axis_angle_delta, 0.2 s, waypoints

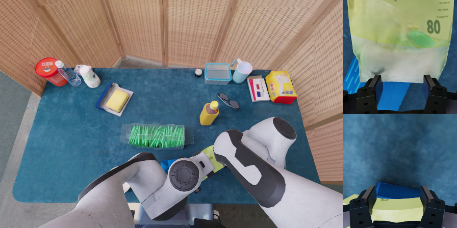R 367 -214 105, -14 23 -96, -87 -49 1, 50. L 288 -83 99, 5 -13 -99, -79 -62 4, 45. Camera 252 -10 841, 37 3 -93, 11 -99 1

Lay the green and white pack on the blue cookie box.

right position: -1.6 3.8 0.1; rotation: -0.25 -0.21 -0.95 5.6; gripper: 5.0
left position: 0.2 3.3 1.1; rotation: -0.26 -0.57 -0.78 6.1; gripper: 4.5
